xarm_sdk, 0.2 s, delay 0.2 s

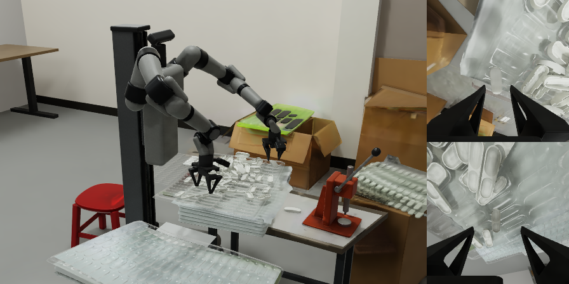R 257 -175 134, -3 -14 -99, 86 -51 5, 89. L 419 278 110, 0 0 -100, -85 -53 0, 47. Camera 872 -1632 899, -35 87 -34, 93 37 0
right.set_servo_cartesian([256.7, -174.7, 133.9, 177.3, 7.4, 58.8])
right.set_gripper_position(841)
left.set_servo_cartesian([419.4, 277.6, 110.1, -179.7, -0.1, -58.3])
left.set_gripper_position(440)

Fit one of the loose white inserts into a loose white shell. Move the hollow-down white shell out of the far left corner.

right.set_servo_cartesian([254.4, -174.1, 132.2, 178.2, 6.8, 58.8])
right.set_gripper_position(468)
left.set_servo_cartesian([421.3, 277.3, 106.8, -179.6, -0.2, -57.1])
left.set_gripper_position(370)
